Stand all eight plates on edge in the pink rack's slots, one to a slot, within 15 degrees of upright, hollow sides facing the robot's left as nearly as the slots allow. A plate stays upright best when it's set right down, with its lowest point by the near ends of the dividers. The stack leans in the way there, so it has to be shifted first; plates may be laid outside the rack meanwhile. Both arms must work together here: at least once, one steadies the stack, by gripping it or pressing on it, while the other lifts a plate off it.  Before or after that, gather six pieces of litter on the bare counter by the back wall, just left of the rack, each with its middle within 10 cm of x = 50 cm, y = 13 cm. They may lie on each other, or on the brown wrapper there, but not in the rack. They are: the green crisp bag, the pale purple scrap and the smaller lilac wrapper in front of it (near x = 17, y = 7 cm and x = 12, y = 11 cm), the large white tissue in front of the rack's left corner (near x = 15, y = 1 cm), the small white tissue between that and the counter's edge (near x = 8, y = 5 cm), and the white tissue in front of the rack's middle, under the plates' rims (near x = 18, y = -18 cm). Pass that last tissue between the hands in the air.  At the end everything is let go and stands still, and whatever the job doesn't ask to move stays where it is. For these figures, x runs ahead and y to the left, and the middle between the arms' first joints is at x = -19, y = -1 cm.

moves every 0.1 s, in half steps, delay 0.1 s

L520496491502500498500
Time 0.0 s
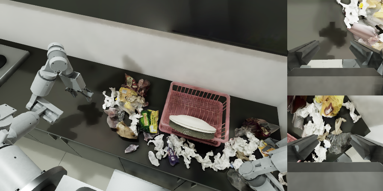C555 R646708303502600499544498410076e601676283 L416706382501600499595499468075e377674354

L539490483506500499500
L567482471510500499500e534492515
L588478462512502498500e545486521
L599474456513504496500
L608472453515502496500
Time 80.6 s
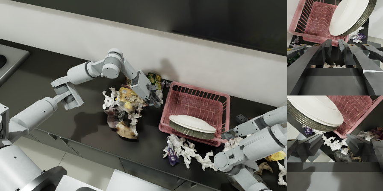C555 R593686326485597517588505547056e574663289 L520693366553584489485497401013e409656369

R443482520509442493493 L539494413501520492500
R443482518509442491487 L546502418501512496500
R443484518509442491493 L552506421
R444484520507442493488 L543506440500500498494
R444482520507442493493 L530504458500500498494
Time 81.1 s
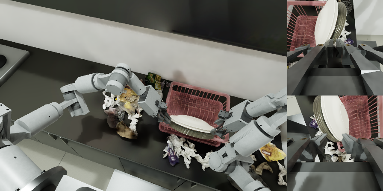C555 R578682331483597516549494587037e569660289 L531693343555582483472499404003e418660364

R453490515507454493491 L515502478
R464498513505466495500 L505500493
R478516509502482498500e509516493
R489530506e514528488
R496520501
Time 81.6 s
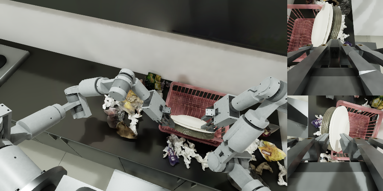C555 R567682335482597515517488598027e567660289 L534693339556581483472499404000e422661362

R500504500
hold
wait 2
R502516502496498499500 L506510499
R503532505490496501500 L512520498
R501530504492498501500 L515522496500502502500
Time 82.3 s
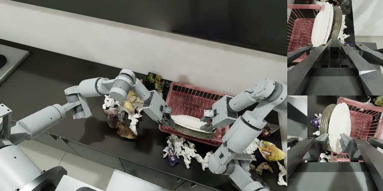C555 R568685335482598512516491598027e568662288 L535694339556581483472499404000e422661362

R502524502494500501500e522514499 L517522494
R500520502e526516500 L517520496
R500516502 L515520496
R500508500 L507512497
hold
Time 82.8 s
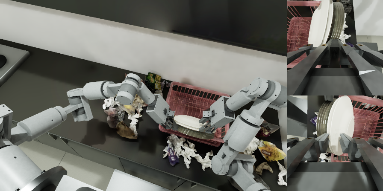C555 R568691336481598508516495599027e572665287 L539700338555582483471499404000e425663360

hold
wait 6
L504506499
L504506499
hold
hold
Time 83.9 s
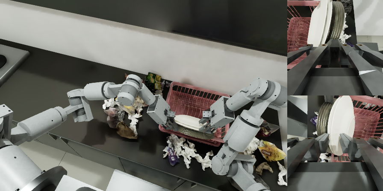C555 R568691336481598508516495599027e572665287 L540700337555582483471499404000e425663359

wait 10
R501500508
R502502516502502500500
R503496521508504501500
R505492521514506500500e517514496
R508486529531510496500e516536476
R513482536545512495500
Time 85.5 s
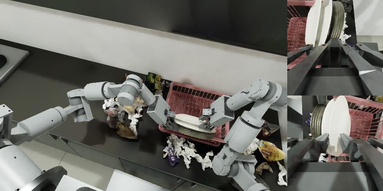C555 R569690341482597518520486597027e573667285 L540700337555582483471499404000e425663359

R511482536550514493500
R511484536552516491500
R508488525539512494473e533562442
R504494515525508496473e554548465
R505498509511502496485
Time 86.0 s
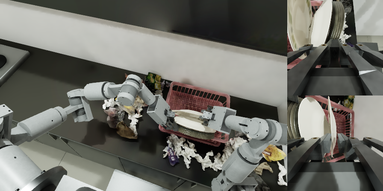C555 R571685350492582557530447579009e574681271 L540700337555582483471499404000e425663359

L500500500
L500502500
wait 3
R503484508498500502498
R506466517493500503498
R509454524491502505498e536450574
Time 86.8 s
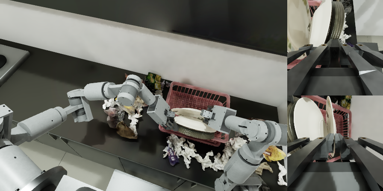C555 R572684351493581558530446579003e578681273 L540701337555581482471499404000e425663359

R510452528491504505498e544446575
R517442537489506506498
R520430543486510510498
R526432540488518512498
R531440535488526512498e522426554
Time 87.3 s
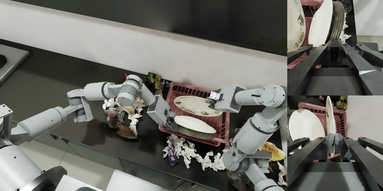C555 R576669360490587549538458582002e584664292 L540701337555582482471499404000e425663359

R539458522494536515498e521450535 L502500500
R547470511498544514498
R548480505498548514498
R548480505500548514498
R548482501500548514498
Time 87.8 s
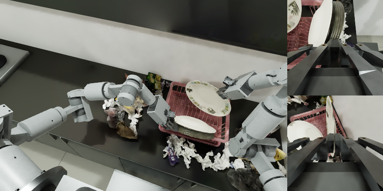C555 R587660364497588547572469562002e586653300 L540701337555582482471499404000e425663359

R547484499502550514498
R542490490504550511498
R539496481507548507498
R536500475512548504498
R533504468514550502498
